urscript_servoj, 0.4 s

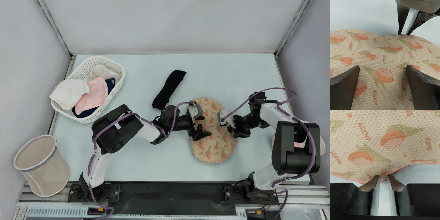R joints -4 90 49 -48 -31 -92, 252 -266 36, 5 52 -85, 100 -4 3, 14. L joints -51 122 55 56 27 -1, 278 -144 69, 22 -96 -18, -97 -24 10, 78. Camera -174 1 963, 51 3 -86, 2 -100 -2
servoj([-0.0760, 1.5719, 0.8509, -0.8420, -0.5484, -1.6034]) # right
rq_move(216) # right
servoj([-0.8838, 2.1273, 0.9515, 0.9717, 0.4705, -0.0183]) # left
rq_move(30) # left

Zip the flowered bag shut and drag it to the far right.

servoj([-0.0518, 1.3911, 0.6595, -0.7874, -0.4838, -1.3082]) # right
rq_move(218) # right
servoj([-0.8795, 2.1451, 0.9379, 0.9044, 0.4636, -0.0038]) # left
rq_move(29) # left
